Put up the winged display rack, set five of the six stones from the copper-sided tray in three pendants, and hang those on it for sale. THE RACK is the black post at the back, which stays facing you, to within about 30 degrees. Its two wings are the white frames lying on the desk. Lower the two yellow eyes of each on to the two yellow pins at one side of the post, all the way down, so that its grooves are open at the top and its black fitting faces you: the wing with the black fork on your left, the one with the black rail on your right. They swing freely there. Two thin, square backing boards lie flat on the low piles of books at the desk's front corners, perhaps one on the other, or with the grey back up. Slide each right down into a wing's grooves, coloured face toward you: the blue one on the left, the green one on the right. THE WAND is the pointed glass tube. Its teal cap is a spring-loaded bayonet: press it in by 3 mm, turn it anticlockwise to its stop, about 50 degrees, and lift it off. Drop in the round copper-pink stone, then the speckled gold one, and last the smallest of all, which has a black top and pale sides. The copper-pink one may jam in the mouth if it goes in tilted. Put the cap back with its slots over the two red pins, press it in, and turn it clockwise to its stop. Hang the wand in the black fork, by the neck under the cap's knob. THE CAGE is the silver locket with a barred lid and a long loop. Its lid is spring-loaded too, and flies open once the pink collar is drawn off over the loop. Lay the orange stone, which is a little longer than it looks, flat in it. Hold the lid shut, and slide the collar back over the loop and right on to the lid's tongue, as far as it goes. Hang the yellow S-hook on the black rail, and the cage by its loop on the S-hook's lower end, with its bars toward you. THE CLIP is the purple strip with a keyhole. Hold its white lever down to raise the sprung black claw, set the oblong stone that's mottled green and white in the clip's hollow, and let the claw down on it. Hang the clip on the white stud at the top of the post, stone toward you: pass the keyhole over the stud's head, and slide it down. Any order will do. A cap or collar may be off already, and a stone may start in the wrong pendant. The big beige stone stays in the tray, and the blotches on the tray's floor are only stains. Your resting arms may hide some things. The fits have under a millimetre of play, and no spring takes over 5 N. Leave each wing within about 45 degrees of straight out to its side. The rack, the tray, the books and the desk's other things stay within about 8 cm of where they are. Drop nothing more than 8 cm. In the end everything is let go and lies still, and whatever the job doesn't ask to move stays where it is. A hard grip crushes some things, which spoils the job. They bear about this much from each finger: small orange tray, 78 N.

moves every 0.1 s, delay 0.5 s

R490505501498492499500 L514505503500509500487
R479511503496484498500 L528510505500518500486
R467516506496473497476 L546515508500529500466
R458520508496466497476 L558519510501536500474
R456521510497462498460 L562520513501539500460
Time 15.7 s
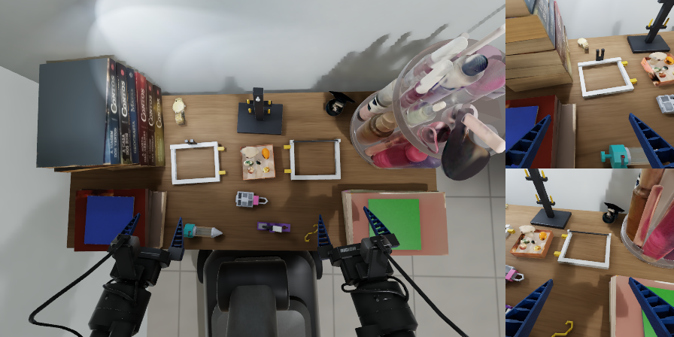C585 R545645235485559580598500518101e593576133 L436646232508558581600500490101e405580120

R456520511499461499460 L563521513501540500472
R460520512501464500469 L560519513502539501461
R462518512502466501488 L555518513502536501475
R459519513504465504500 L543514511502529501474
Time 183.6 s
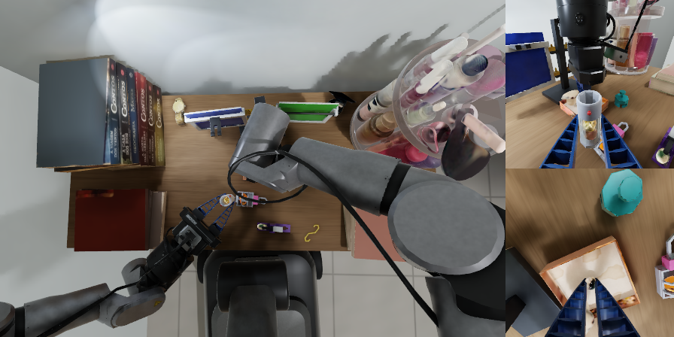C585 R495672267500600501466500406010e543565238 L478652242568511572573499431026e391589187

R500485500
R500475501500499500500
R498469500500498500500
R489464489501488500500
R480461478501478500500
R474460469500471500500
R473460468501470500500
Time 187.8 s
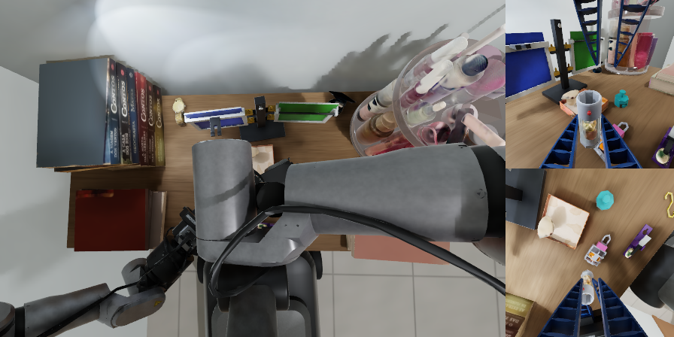C585 R490639246499600500550501413022e550541242 L478652242568511572573499431026e391589187

R526523504499498499505e519521491
R510511501
R503503500
hold
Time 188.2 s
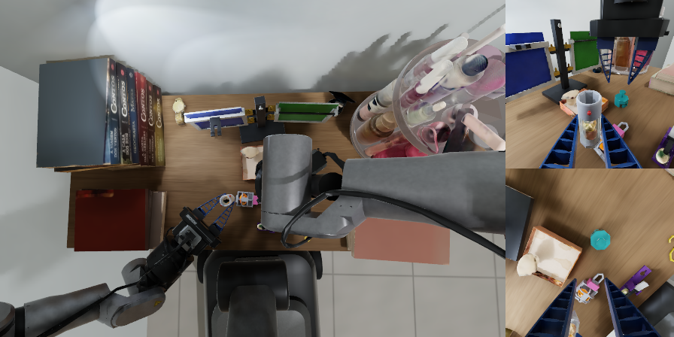C585 R507654250499600501558501418040e562548240 L478652242568511572573499431026e391589187

hold
hold
hold
hold
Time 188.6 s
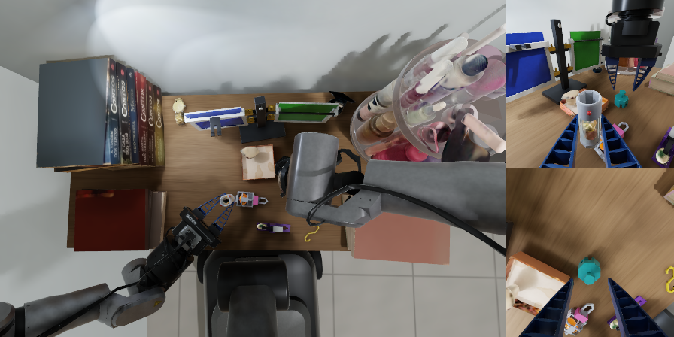C585 R517662251501600500560499420046e568554238 L478652242568511572573499431026e391589187

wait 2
R500510501
R500519501
R501524498
R501523497
R501516498e499516496
R501509498e502512496
R499504498499500500460
R499501499500500500460
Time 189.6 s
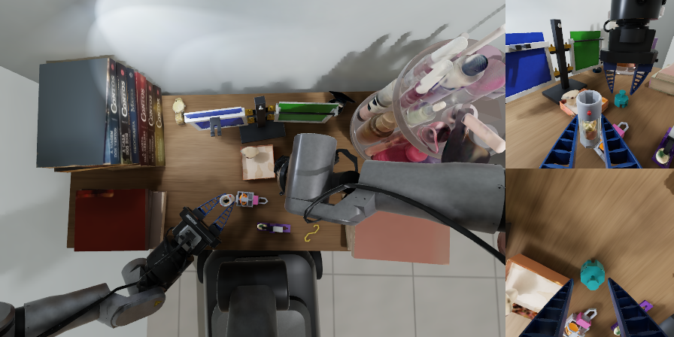C585 R516667252500600500560501420046e567557237 L478652242568511572573499431026e391589187

R500500500500500500466
R500500499500500500466
R501500500500500500466
R501500500
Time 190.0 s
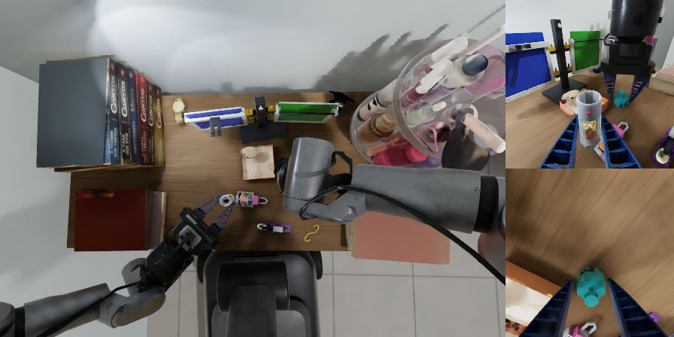C585 R516672252500600500560500420040e567562236 L478652242568511572573499431026e391589187

R500500500
hold
hold
R500493500
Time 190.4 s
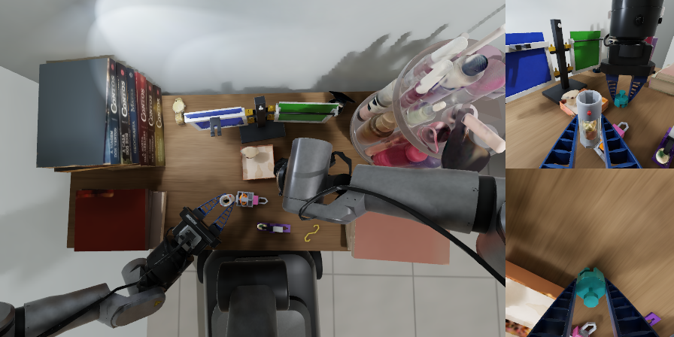C585 R516672252500600500560500420035e567562236 L478652242568511572573499431026e391589187

R500485500
R497474501
R494468500500499500490
R479461498500495500490
R466457495501492500490
R456455493501489501490
R457457492501489500490
R457458493501490500490
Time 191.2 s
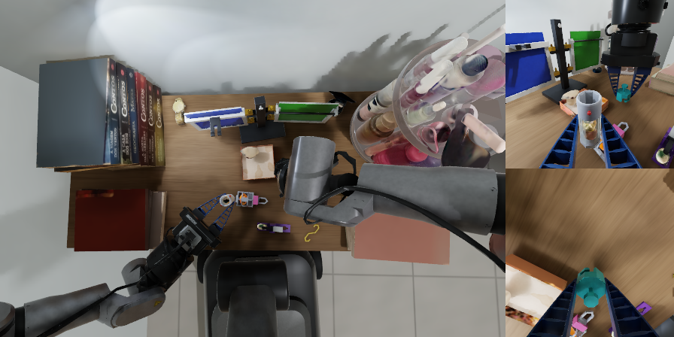C585 R516665251500600499560499420035e567558237 L478652242568511572573499431026e391589187

R456458492501490500490
R452467492501492500490
R447475490501495500490
R459491491e458486498
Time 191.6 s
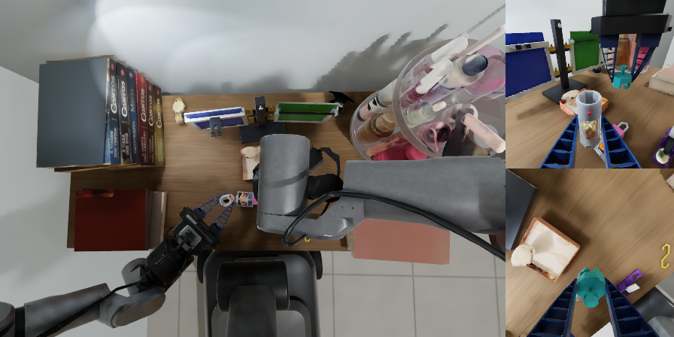C585 R503649248501600499568499427035e561550240 L478652242568511572573499431026e391589187

R472503495e469490497
R491512501
R497516500
R501511501
